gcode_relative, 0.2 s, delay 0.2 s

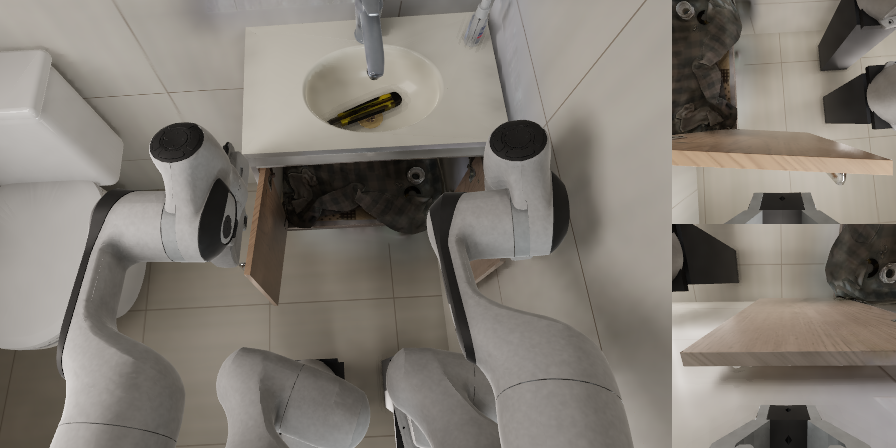R 301 -272 436, -2 -31 -95, 100 -2 -2, 0. L 310 234 442, -3 -7 -100, -100 7 3, 0. Camera 29 56 1199, 33 0 -94, -5 -100 -2

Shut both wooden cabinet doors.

T1 G91 G1 X-0.3 Y0.1 Z0.2
T2 G91 G1 X0.3 Y-0.3 Z-0.3 A0.1 B0.1 C0.2 S0.0
